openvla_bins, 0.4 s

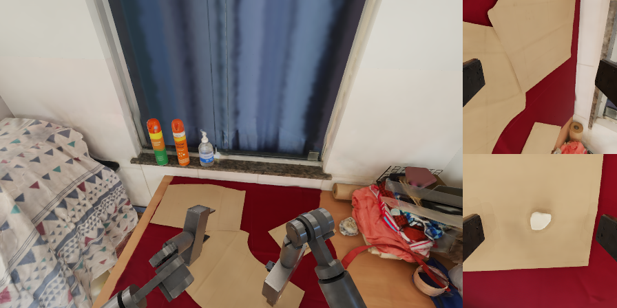R 154 435 713, 0 79 61, 64 -47 61, 94. L -85 262 827, 26 6 96, 21 -98 1, 94. Base. Camera 829, -1 -79 -61

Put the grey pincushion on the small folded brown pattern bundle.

143 110 148 136 156 148 254 128 128 128 128 128 128 255 128 128 128
